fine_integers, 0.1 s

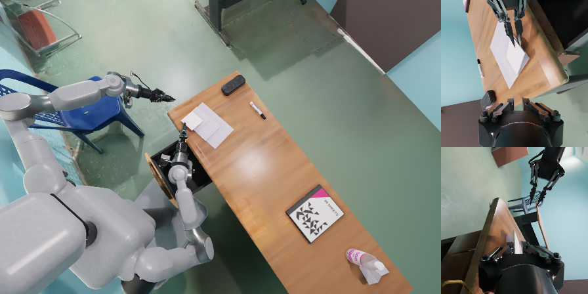R 516 136 37, 77 57 -29, 38 -3 93, 15. L 581 261 75, 53 -63 -57, -37 44 -82, 15. Camera 307 -264 1138, 20 15 -97, 61 -80 0
51620,13650,3658,12629,18617,15665,1524,58054,26102,7510,-8648,23834,-12421,1515

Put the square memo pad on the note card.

49656,11833,5770,12582,18553,15731,4206,58065,26114,7514,-8666,23825,-12401,1974
